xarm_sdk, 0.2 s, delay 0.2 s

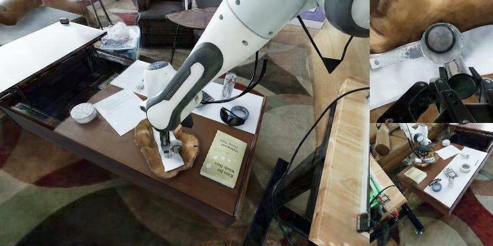R 598 219 64, -14 11 -98, -65 74 18, 35. Camera 323 501 688, 36 -53 -77, -81 -59 3
arm.set_servo_cartesian([597.7, 219.3, 63.8, 169.8, -1.6, -138.3])
arm.set_gripper_position(334)

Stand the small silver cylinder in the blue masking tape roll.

arm.set_servo_cartesian([600.2, 216.2, 87.6, 169.8, -1.6, -138.6])
arm.set_gripper_position(1)
